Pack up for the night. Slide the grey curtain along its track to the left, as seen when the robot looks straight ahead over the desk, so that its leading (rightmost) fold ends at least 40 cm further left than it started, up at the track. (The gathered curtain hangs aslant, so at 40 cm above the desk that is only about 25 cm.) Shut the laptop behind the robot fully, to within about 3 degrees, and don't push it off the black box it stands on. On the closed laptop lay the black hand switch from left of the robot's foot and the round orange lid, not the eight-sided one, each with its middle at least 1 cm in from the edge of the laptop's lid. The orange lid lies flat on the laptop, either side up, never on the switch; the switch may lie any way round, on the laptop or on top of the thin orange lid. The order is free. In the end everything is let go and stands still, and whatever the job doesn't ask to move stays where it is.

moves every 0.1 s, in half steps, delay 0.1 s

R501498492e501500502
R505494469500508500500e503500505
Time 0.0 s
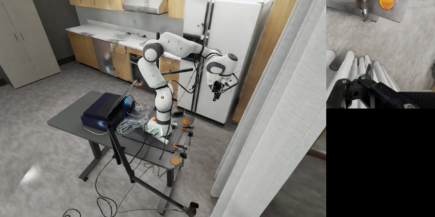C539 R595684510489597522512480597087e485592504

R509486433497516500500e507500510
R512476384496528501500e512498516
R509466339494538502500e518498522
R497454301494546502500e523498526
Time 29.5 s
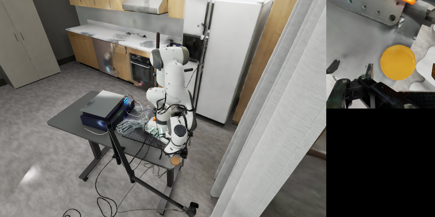C539 R522755428498598521600502498087e510593475

R496538512492500499500
R495534511494500499500
R493530507
R490522507
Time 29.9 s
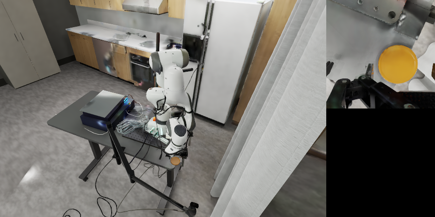C539 R523760429498599517600502499087e509595469

R492520506
R493520505
R495518503
R497518502
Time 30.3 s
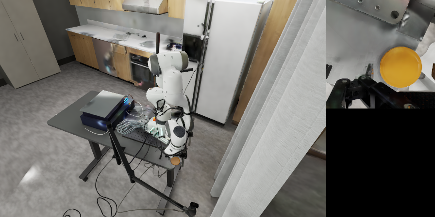C539 R522763429498599517600502499087e508596465

R498518501
R498514501
R499510498
R499506498
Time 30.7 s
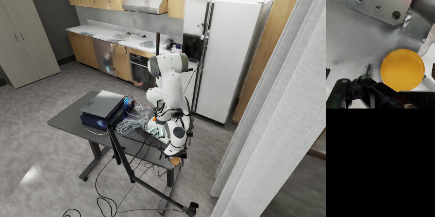C539 R522765430499599517600502499087e508598463

hold
hold
hold
hold
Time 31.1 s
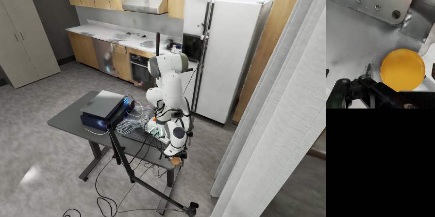C539 R522765430499599517600502498087e508598462

hold
hold
hold
R500500503498500501460
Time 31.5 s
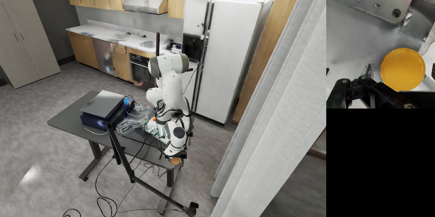C539 R522765429498599516600502498087e508598462

R500500503498500501460
R500498503500500500460
R500498503500500500460
R498498504500500500460
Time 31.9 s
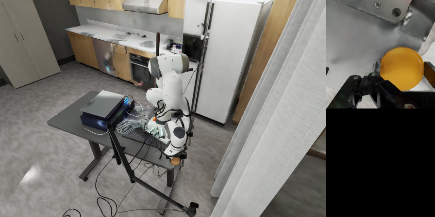C539 R522765429498599515600502498067e509598462

R498498504500500500460
R498498504500500500460
R498498504
R498498504
R498498504
R498498504
R498498504
hold
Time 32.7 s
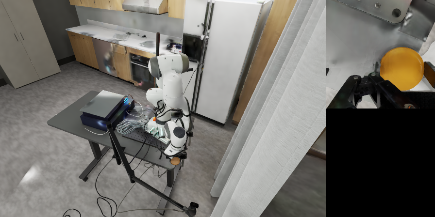C539 R522765429498599515600502498067e509598462

hold
hold
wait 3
R500470497503500498490
R500442497508500497490
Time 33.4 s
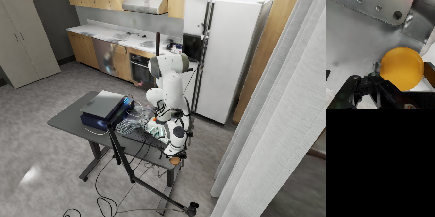C539 R522765430498599516600502498067e509597463

R498412497512500496490
R494392495513498498490
R487374492512500499490
R483364493509500499490
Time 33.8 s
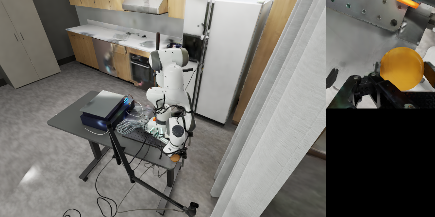C539 R521756431500597523600500496067e510593475

R472352495509504499490
R462342498506506498490
R445340502505512497490
R436342506502518496490
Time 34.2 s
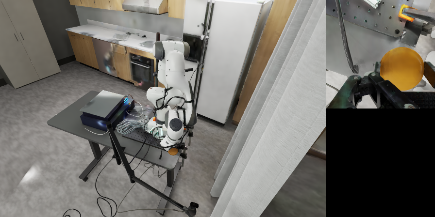C539 R516737432500596529600502493067e514591497

R417356514500524497490
R403370522499528498490
R400396524497528500490
R404418523497526500490
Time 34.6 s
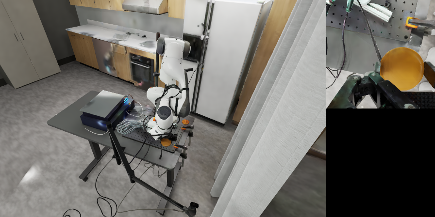C539 R504718435505595529598501479067e518593516

R410432522497524500490
R434450514497516500490
R434454514497516500490
R431452517497518500490
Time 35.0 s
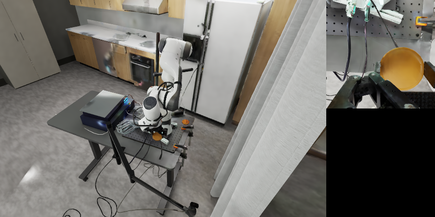C539 R492710439509596527594501466067e522596524

R419446520497522500490
R434452514497516500490
R431450517497518500490
R428450519498518501490
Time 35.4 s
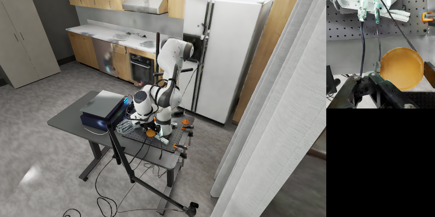C539 R482705442511596524589500455067e524598526

R417446524498522501490
R432452518500518500490
R430452522500520500490
R425452526500522500490
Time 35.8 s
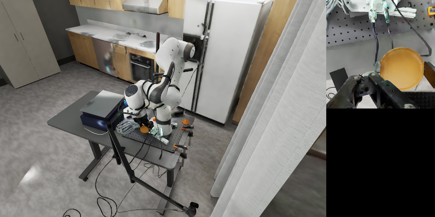C539 R472701446513597521584501445067e527599527

R415450533498524501490
R430456525500520500490
R429456528500522500490
R429456528500522500490
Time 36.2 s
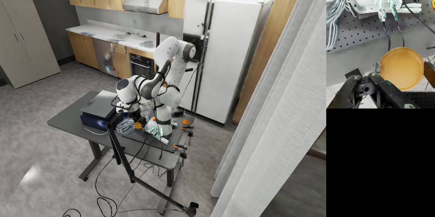C539 R462696451515597518577500436067e529599525

R426458530500522500490
R430460529500522500490
R448470520502516499490
R454474515503512498490
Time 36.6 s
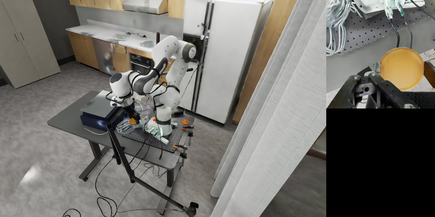C539 R454692455516598514569499428067e530599524

R458478513504510499490
R458478513504510499490
R459480512506510498490
R462480512505510497490
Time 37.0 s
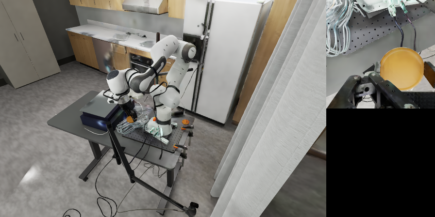C539 R450690457516598513566499424067e530599523

R464482511505510497490
R464482508504510499490
R465482510504510499490
R469484507504508499490
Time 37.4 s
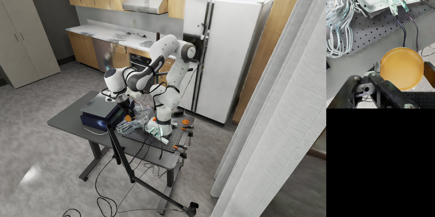C539 R448689459517598512562499422067e530598522

R473486504506506498490
R478488503506504498490
R480490502506502498490
R481490501506502498490
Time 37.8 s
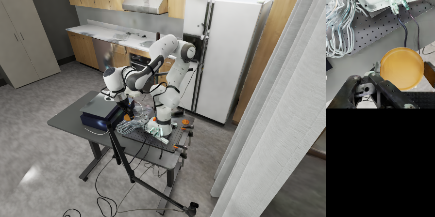C539 R446688460517598512561499421067e529598522

R481490501
R484490499
R488494496
R495498496
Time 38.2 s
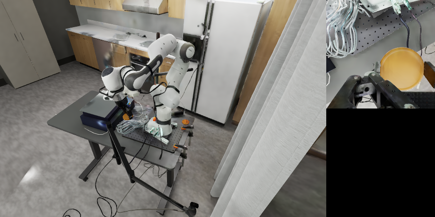C539 R444687460517598513560500420067e528597521

R499500496
R503500498
R504500499
R504498499
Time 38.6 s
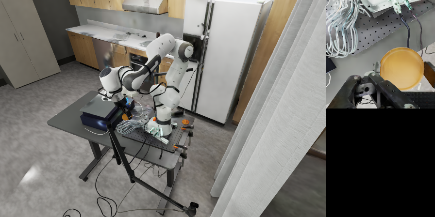C539 R443687460518597514560501420067e526596520

R503498500
hold
hold
hold
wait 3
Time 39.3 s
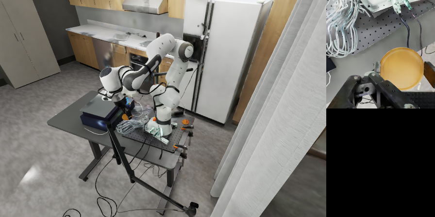C539 R444687460518597514560501420067e526596520

R504504502
R503504500
R503506500
R501504502
R501504502
hold
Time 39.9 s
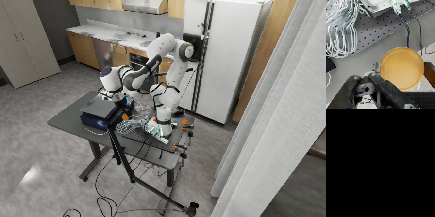C539 R444687460518597514560501420067e526596520

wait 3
R477504519498508501490
R454506539498514501490
R454506539498514501490
R442508546498518501490
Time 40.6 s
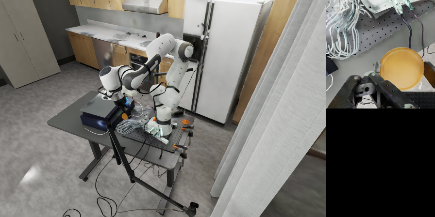C539 R442687463518597513557500418067e526596521

R431510548498518501490
R420512556500520503490
R431508544501516502490
R427508546502516499490
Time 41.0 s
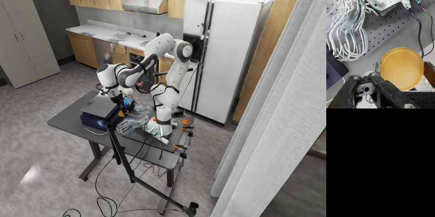C539 R435688471518598510548500412067e526596520

R421506548502516499490
R411508558503520500490
R425508546503514500490
R422510550502514499490
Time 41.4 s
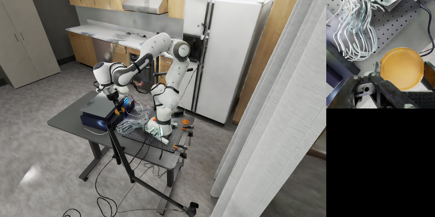C539 R427689478518598507539500408067e522594517

R419510552502514499490
R411512560501516502490
R422510550503512500490
R422512552503512500490
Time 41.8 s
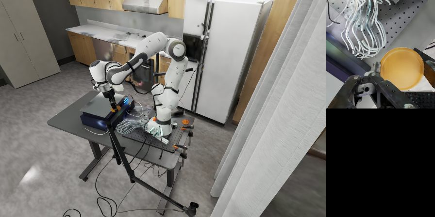C539 R418691485518598505530499405067e517593514

R419514555503512500490
R409514562503514500490
R424514551502510499490
R420516554502510499490
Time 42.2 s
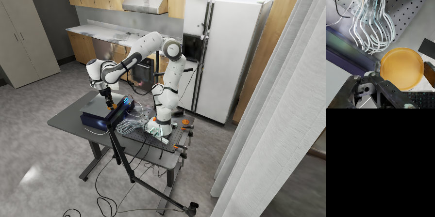C539 R410692493517598504522500403067e511591511

R416518554502512499490
R408518557500514500490
R423516544499510498490
R420518546499510498490
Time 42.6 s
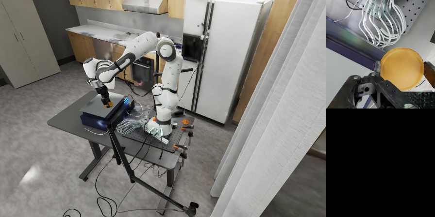C539 R401694501517598504515501401067e504590508

R416522547499510498490
R407524556498512501490
R422522545498510501490
R419524548500508500490
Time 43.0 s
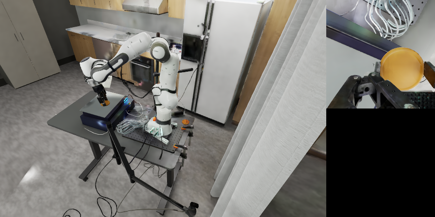C539 R393696509517599502508501400067e495591504

R415526550500508500490
R405526557498510501490
R420524546500508500490
R417528549500508500490
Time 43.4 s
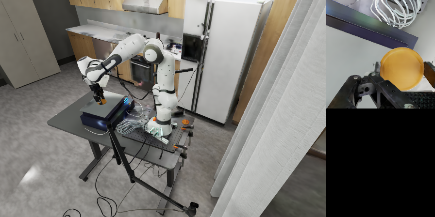C539 R384698516516599501502500400067e486592501

R412530549500508500490
R403532556498508501490
R419528548
R416532551500506500490
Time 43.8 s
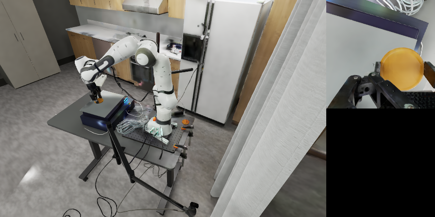C539 R376700523515599499496500400067e476595498

R415532553500506500490
R407534558500508500490
R420530546
R423540547499504498490
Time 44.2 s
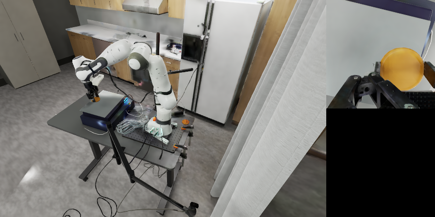C539 R366702531513599499490500400067e466599496

R422548545499504498490
R428548541496504498490
R440568533
R451586520498500497490
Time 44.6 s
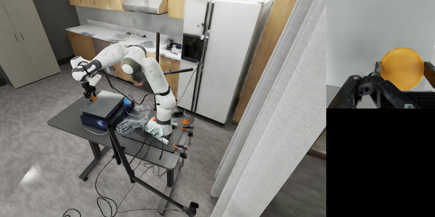C539 R358707538512599499486501401067e457605496

R463574506
R468578500
R470574496
R475568496496496501490
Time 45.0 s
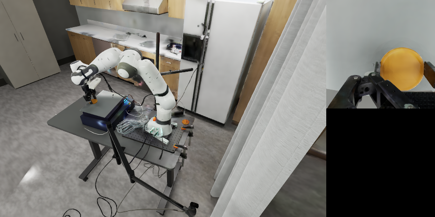C539 R356715540514599500484502401067e451610495

R478562496494496502490
R479558498494496502490
R479546498495496503490
R480542497497496502490
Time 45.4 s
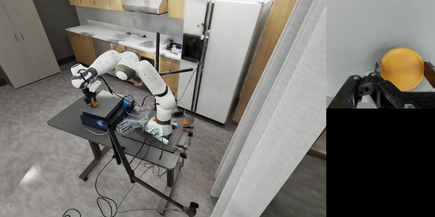C539 R355722540515599499484502401067e448612495

R481540494497496502490
R483542493495496503490
R483544493494496502490
R485544493494496502490e475526493
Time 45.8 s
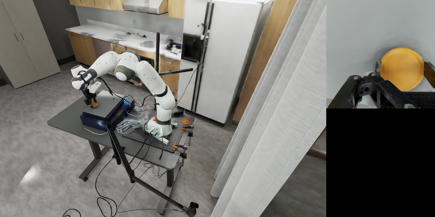C539 R355724540514599500485502401067e447613495

R487546495494496502490e475526493
R485540496
R486532498
R486530498
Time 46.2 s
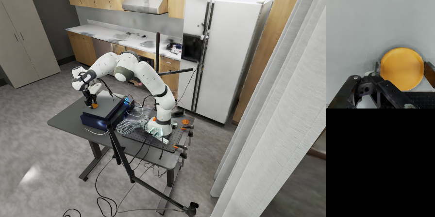C539 R355727540514599497484500401067e446614495

R486530498
R486530498
R486530498
R487530499
R489526498
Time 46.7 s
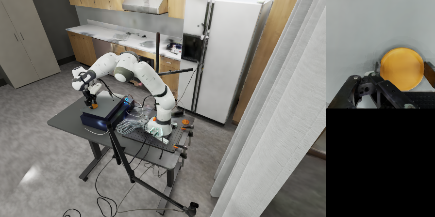C539 R354728540513599497485499401067e445615495

R492518499
R496516498
R499516498
R502516499
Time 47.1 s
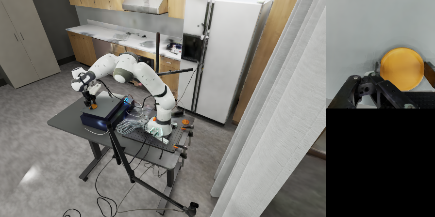C539 R353728540513599497487499401067e444616494

R502516499
R502516499
R502516499
R502516499
R502516499
R502516499
R502516499
R502508499
R502500499
R502500499502502499520
R502500499502502499520
R502500499502502499520
R502496499502502499514
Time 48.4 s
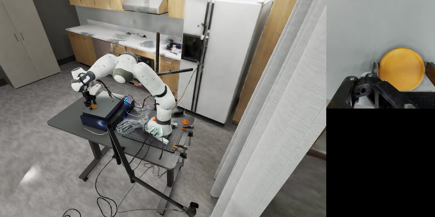C539 R353730539514599498487500401083e444616494

R501488502500502500505
R501484502
R503486500
R503488498
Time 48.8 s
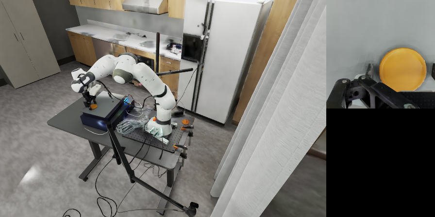C539 R352730540513599499487500401087e443617494

R505490497
R507492495
R507492495
R508494494
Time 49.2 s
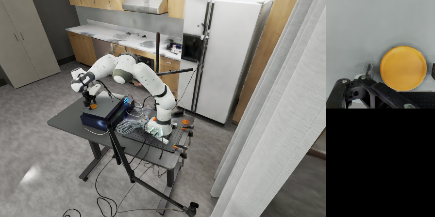C539 R352729540513599499486500401087e444616494

R508462497
R508432497
R516392491501500502500
R526362484502500506500
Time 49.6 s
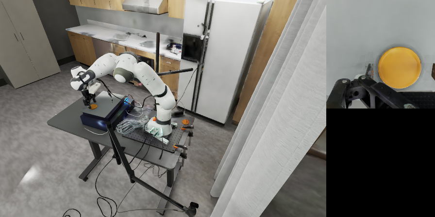C539 R353724539513599497486499401087e446614494

R547352467502498510500
R568356450503498515500
R588368438503498518500
R600378430501498519500
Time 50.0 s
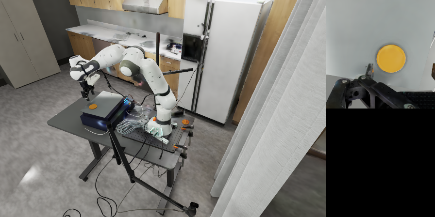C539 R356702536508600500486501401087e459604495

R600382427499498523500
R597384427498498526500
R588396433498498526500
R578408438498498526500
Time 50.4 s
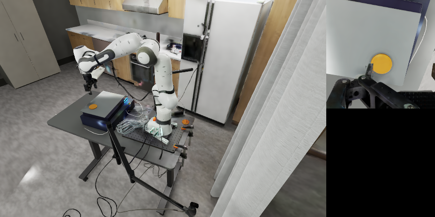C539 R369682528501600502485502401087e483593501

R554444452498496518500
R533474467499496513500
R515500482500498507500
R501512492
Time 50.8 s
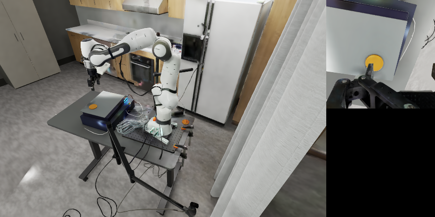C539 R377671522493600500485499401087e500591509

R494512495
R489510495505498504500
R490506497
R493504497
